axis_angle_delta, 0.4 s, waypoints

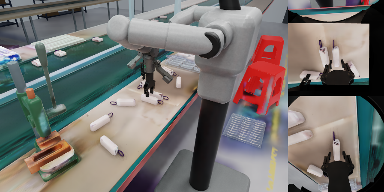R 462 -102 45, 0 0 -100, 97 -25 0, 51. L 338 62 57, 1 0 -100, -1 100 0, 39. Camera -182 887 640, 48 -71 -52, -83 -55 -2

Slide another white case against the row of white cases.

right position: -0.1 -0.1 -1.8; rotation: -0.46 0.13 0.88 0.4; gripper: 2.2
left position: 2.7 2.9 0.6; rotation: -0.06 0.54 0.84 10.3; gripper: 5.2
